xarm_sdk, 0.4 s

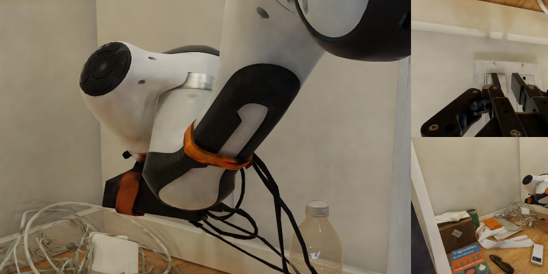R 822 -335 139, 32 -72 -61, 91 41 0, 21. Camera 106 330 428, 71 -67 -21, -69 -73 0
arm.set_servo_cartesian([822.1, -334.9, 138.9, -180.0, 52.1, 114.1])
arm.set_gripper_position(204)

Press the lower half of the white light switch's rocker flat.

arm.set_servo_cartesian([828.3, -350.9, 128.1, -180.2, 52.8, 114.5])
arm.set_gripper_position(0)
